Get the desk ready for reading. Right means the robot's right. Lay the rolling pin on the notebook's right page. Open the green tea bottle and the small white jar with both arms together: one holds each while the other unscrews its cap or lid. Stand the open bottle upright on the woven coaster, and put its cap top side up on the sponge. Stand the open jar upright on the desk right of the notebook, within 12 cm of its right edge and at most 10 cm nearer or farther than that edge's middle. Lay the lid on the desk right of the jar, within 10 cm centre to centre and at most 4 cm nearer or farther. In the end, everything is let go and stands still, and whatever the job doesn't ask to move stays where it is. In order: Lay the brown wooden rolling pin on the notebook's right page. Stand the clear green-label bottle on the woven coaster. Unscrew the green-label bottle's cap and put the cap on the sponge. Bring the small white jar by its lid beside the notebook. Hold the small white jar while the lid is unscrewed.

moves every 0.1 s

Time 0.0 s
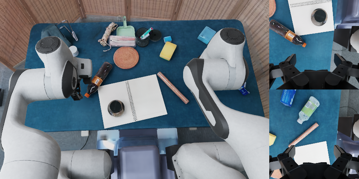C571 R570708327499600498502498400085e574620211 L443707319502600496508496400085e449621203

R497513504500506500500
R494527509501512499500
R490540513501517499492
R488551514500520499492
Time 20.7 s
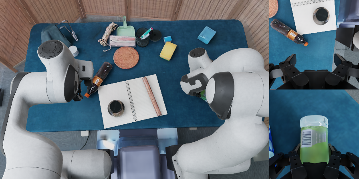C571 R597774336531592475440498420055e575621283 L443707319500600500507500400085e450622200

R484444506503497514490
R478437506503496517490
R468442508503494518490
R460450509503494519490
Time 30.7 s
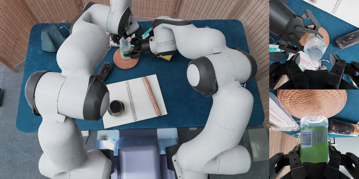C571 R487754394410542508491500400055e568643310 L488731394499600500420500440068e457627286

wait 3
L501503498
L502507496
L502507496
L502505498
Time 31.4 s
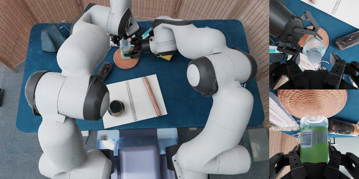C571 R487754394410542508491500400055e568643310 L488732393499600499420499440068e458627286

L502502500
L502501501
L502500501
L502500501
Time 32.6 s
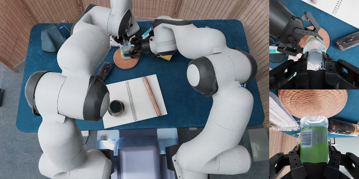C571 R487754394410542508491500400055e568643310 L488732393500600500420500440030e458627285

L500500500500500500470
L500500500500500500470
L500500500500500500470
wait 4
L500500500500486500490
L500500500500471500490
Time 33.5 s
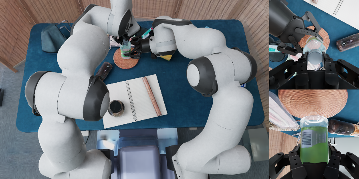C571 R487754394410542508491500400055e568643310 L488732393500600500425500434030e458627285

L500500500500451500490
L500500500500437500490
L500500500500428500490
L500499500500424500490
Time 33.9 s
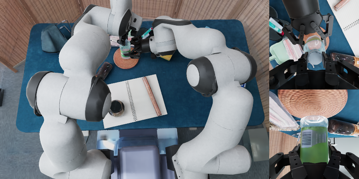C571 R486754394410542508491500400055e568643310 L488732393500600500477500403030e459627285

L500499500500422500490
L500499500500421500490
L500499500500421500490
L501499500500420500490
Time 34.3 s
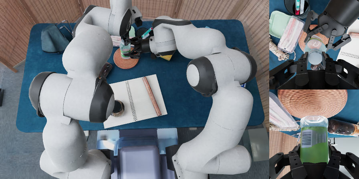C571 R487754394410542508491500400055e568643310 L488732394500600500554500416030e461627284

L500499500499422500490
L500501499499443500490
L500502499499443501490
L500502499499444501490
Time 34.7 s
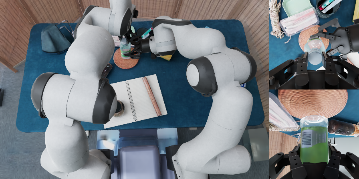C571 R487754394410542508491500400055e568643310 L488731394501600501594500467030e463627284

L500502499499441501490
L501501499499450501490
L501500499499460500490
R501500500 L501498499499467500490
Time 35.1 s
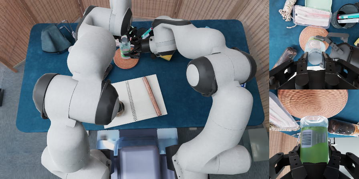C571 R486754394410542508491500400055e568643310 L488731394500600501599499517030e464627283

R501501499 L501496499498471500490
R501506499 L501494498498472501490
R501511499 L501491498498473501490
R501515499 L501491498498476501490
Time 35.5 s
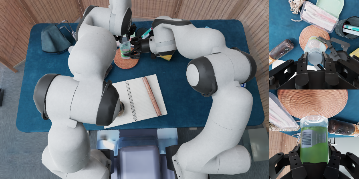C571 R486755394410542508491499400055e568644311 L488730394501600501590499545030e465626282

R501517500 L501491499498480501490
R501518501 L501493500498483501490
R501516501 L500494500498486501490
R501515502 L500496501498491501490
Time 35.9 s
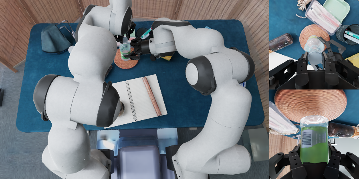C571 R486758393409542507491498400055e568646312 L488729393501600501580499559030e465626282

R501515502 L500496501498495501490
R502514502 L500496501
R502511502 L500496501
R502509502 L500496501
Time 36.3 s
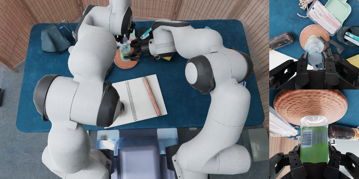C571 R486760393409541507491498400055e568647313 L488729393501600501578499562030e465626282

R502507502 L501496501
R502506502 L501497502
R502505501 L501498503
R502506501 L501500503
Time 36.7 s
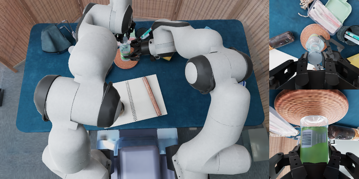C571 R486760394409541508491499400055e568648314 L488727393500600499578500562030e465626281

R502506501 L500502503
R502505500 L500504503
R501503500 L500504502
L500504502
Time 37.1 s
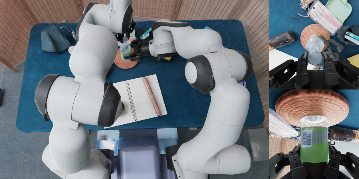C571 R486762394409542508491500400055e568648314 L488727393500600499578501562030e466626282

L500502502
hold
hold
hold
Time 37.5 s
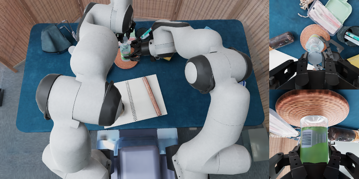C571 R486762394409542508491500400055e568648314 L488728394500600499578501562030e466627282

hold
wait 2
R501500500500500499530
R501500500500500499530
R501500500500500499530
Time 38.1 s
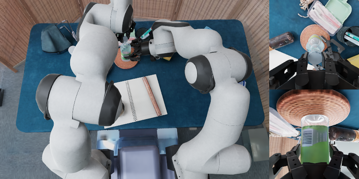C571 R486761395409541509491500400066e568648314 L488728394500600499578501562030e466627282

R501501499500500499523
R514497494499500499515 L514496501
R528491492499500499506 L528492503
R530490491 L531492504
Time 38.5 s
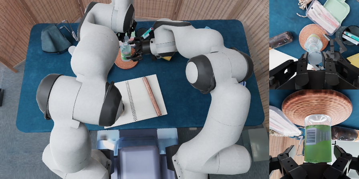C571 R489760396410542510489501401085e569647313 L491726394500600500578500562030e467627282

R537486482499498500500 L540497505
R540483472499495500500 L544503506
R542482464499493501500 L548509508
R535485466499494500500 L539509508
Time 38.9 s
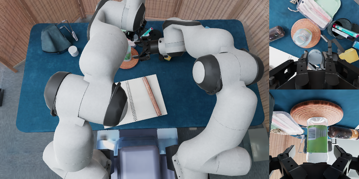C571 R500757394409541511489501401085e574643310 L503726395501600500579499562030e470629284

R533487460499493500500 L538515508
R530490454499493500500 L537519508
R531490448498492501500 L540523509
R526492453498493501500 L534520508
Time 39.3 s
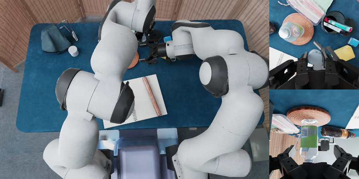C571 R508754386409540508492501400085e577638306 L514731396500600500579500562030e475634288

R527492451498493501500 L536522508
R527492449499492501500 L537524508
R529492444499492501500 L540526509
R524492450499493501500 L534523508
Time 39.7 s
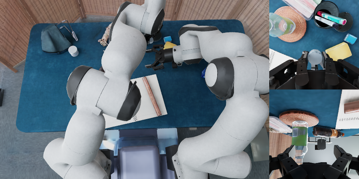C571 R516753377408538504496501400085e580634302 L524737397500600499579500562030e480640291

R525492449498493501500 L535525508
R525491447498493502500 L536526509
R527491444498493502500 L540528510
R523492451499494502500 L534524509
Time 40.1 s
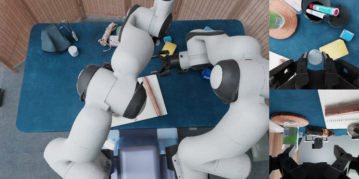C571 R523753366407537501499501400085e582631298 L534744399500600499579501562030e485647295

R523492451499494502500 L535527509
R522491451499493502500 L535529509
R523491449499493502500 L537532510
R519492455498494501500 L532527509
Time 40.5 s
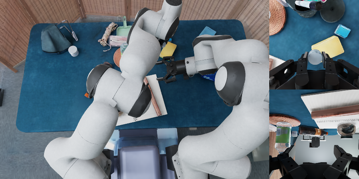C571 R530752357407535498503502400085e584629294 L543752400500600500579500562030e489655298

R517492460498495501500 L528530509
R513492464498495501500 L524529509
R511492467499495501500 L521528509
R509492470499495501500 L518525509
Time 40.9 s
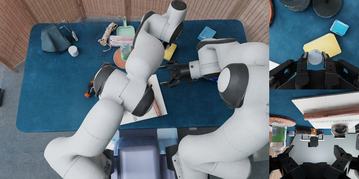C571 R534752351406535497504502400085e585627291 L549760402500600499579501561030e492665301

R508493473499495501500 L515520507
R505493477498496501500 L512517507
R504494480498496501500 L508514506
R502494482498496501500 L506512505
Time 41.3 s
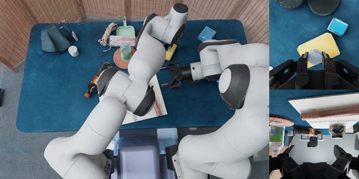C571 R535751349406535496505502400085e585626290 L552765403499600500579501561030e494671303

R502494483498496501500 L504512504
R502494484498496501500 L503511504
R502494484498496501500 L503511504
R502495487498497501500 L503510504
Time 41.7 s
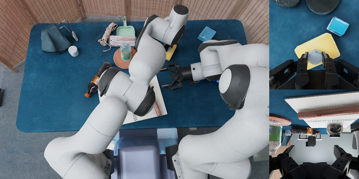C571 R535751346406534493507501400085e585626290 L553768403499600500579501561030e494674303

R501496491 L502508504
R501498496 L502505503
R500499499 L501503503
L501501502
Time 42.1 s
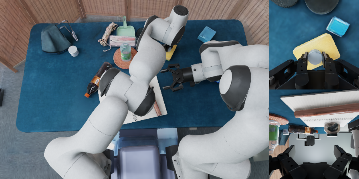C571 R536750344406534492509501400085e585625289 L553770404499600500579501561030e494676304

hold
hold
hold
hold
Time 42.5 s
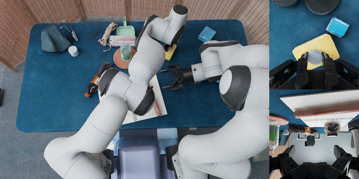C571 R536750344406534492508500400085e585625289 L553770404500600499578501562030e494677304

hold
hold
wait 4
L499503500
L499507500
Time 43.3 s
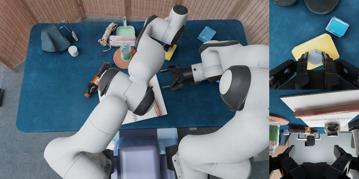C571 R536749345406534492508500400085e585625289 L553770404500600499578501562030e494677305

L499507500
L499506500
L500503501501501500521
L500501501501501500521
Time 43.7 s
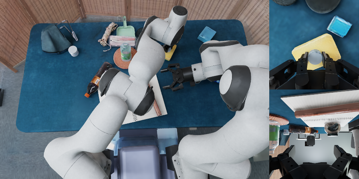C571 R536749345406534492508500400085e585625289 L553772404500600498578501562034e494678305

L500500502501501500521
L500500502501501500514
L500484502501501500505
L500468502501502500500
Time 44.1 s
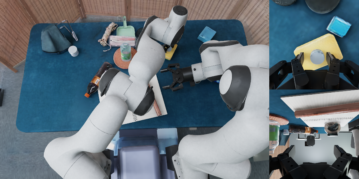C571 R536749345406534492508500400085e585625289 L553771404500600499578501562051e494677305

L495454501501510500500
L489445499500518501500
L481443496500525501500
L475445494499528502500
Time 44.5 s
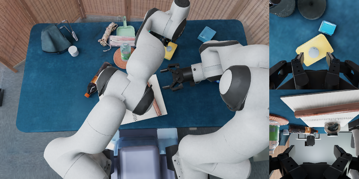C571 R535750345406534492508500400085e585625289 L553757407501600502587498550051e493672304

L478463491498522502500
L482479488497514502500
L488493486497508502500
L491501486497505502500
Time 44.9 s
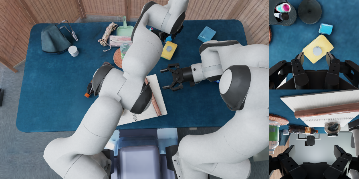C571 R535750345406534492508500400085e585625289 L550749407501600501592498539051e490666303

L493502487498504502500
L492500490498504502500
L493498492499503501500
L493499493
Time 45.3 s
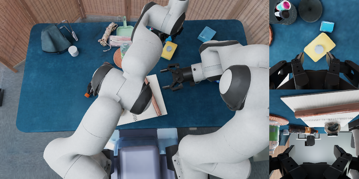C571 R535750345406534492508500400085e585625289 L549749405500600500593500536051e490664302

L495501495
L497503497
L499504500
L501504502
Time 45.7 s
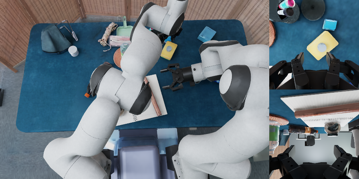C571 R535750345406534492508500400085e585625289 L548749403500600499594501535051e490662302

L502503503
L502501503
L502500503
L501500503
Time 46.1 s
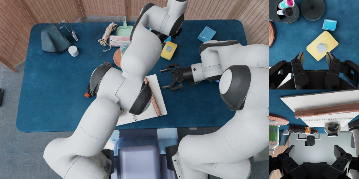C571 R535750345406534492508500400085e585625289 L548749404500600500594500535051e490661301

L501500502
L501500502
L501500502
L501500502
L501500502
L501500502
L501500502
L501501502
hold
L500502501
L493489501500508501500
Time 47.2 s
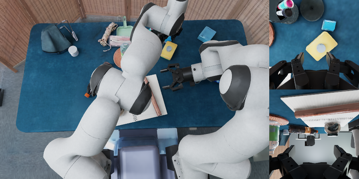C571 R535750345406534492508500400085e585625289 L548749404500600500594500535051e489661302

L487475501500516501500
L477464500499523500506
L469456497498526500506
L461456494498527500500
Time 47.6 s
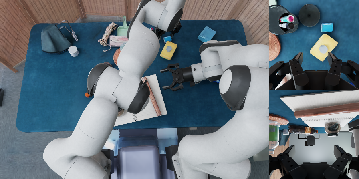C571 R535750345406534492508500400085e585625289 L544741408500600502599500515057e487659302

L456461490497528500500
L451470485497529501500
L449477481496529501500
L447484479497530501500
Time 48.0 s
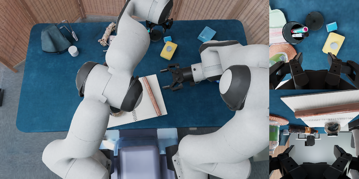C571 R535750345406534492508500400085e585625289 L531732409500600502599501488057e480651300

L447487479497530500500
L447491480498530500505
L448493481498529500505
L448495481499529500505
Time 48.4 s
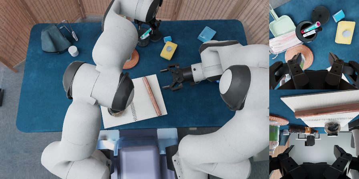C571 R535750345406534492508500400085e585625289 L515730409499600500592501460062e473644298

L449497482499529499500
L449497482499530499500
L449498482499530499500
L449498483500530499500
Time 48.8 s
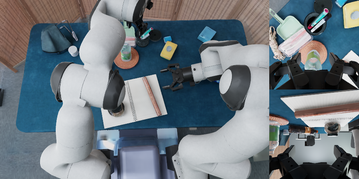C571 R535750345406534492508500400085e585625289 L500730408499600500577500436064e467639297

L449497483500530499500
L450497483500529500500
L450497483500529500500
L451497483500529500505
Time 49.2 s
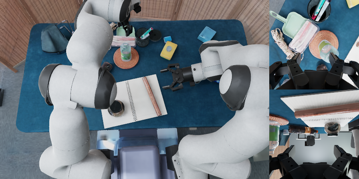C571 R535750345406534492508500400085e585625289 L485730408499600500556500417065e461635295

L452498483500530499505
L451498483500530499505
L451498484500530499500
L451498484500529499500
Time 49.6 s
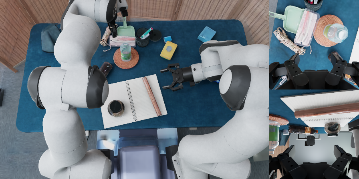C571 R535750345406534492508500400085e585625289 L470730408500600499530500405070e455633293

L452497485500529500500
L453497485500529500500
L454497486500530500500
L455498486500530499500
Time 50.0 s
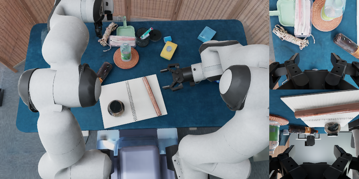C571 R535750345406534492508500400085e585625289 L454729407499600499502499400070e450632293

L454499486501530499500
L454500486501529499505
L454502486501529500505
L456504486500529500505
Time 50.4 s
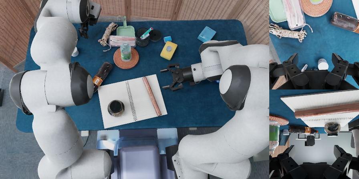C571 R535750345406534492508500400085e585625289 L439730407500600500474500403075e444632292

L457507487500530500500
L458511488500530499500
L459516490500530499500
L461524491500529500500
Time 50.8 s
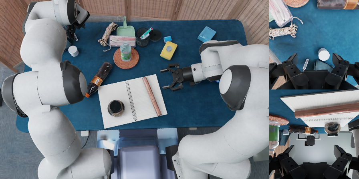C571 R535750345406534492508500400085e585625289 L425732405500600500447500415077e439632292

L464531493500529500500
L470538494500529500500
L475542494500530499500
L479545495500530499505
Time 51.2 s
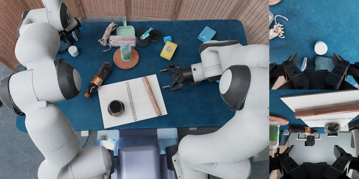C571 R535750345406534492508500400085e585625289 L414742405500600499426499433078e434636295

L482547495500529499505
L484548495500529499505
L487546495501528499500
L492534496501521499500
